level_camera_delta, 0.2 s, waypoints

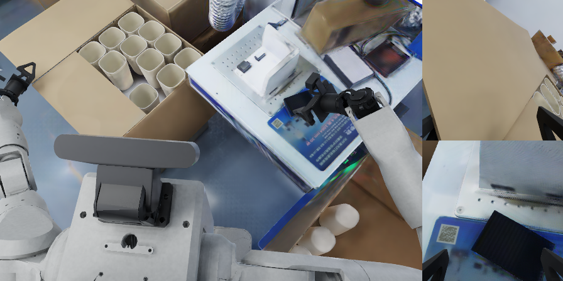R 266 859 479, -52 72 46, 63 -4 78, 89. L -801 1006 741, 19 22 96, 73 -68 1, 90. Camera 950, -4 93 38, 100 4 0

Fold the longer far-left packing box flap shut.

R500500500500500500501 L503457507511505503500
